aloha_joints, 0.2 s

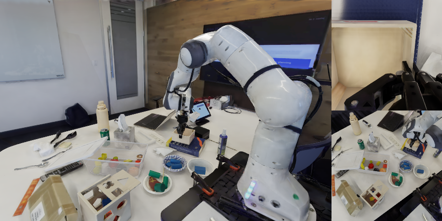R joints 3 51 -24 -106 40 148 -71, 566 -226 105, -1 2 -100, -36 93 2, 6. Camera -98 560 650, 68 -65 -33, -68 -73 3
[0.054, 0.896, -0.424, -1.846, 0.702, 2.586, -1.231, 0.06]

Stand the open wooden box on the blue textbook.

[0.048, 0.935, -0.421, -1.809, 0.725, 2.600, -1.244, 0.00]
